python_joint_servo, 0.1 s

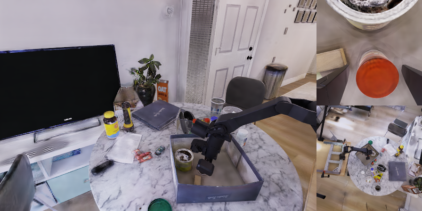R joints 15 121 81 -40 -1 -4, 407 113 39, 16 6 -99, 33 -94 0, 68. Camera 181 588 599, 66 -59 -46, -67 -74 -1
arm.servo_j([0.263, 2.118, 1.412, -0.695, -0.018, -0.074])
arm.gripper.move(0.068)

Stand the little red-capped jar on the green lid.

arm.servo_j([0.264, 2.119, 1.413, -0.695, -0.018, -0.075])
arm.gripper.move(0.029)
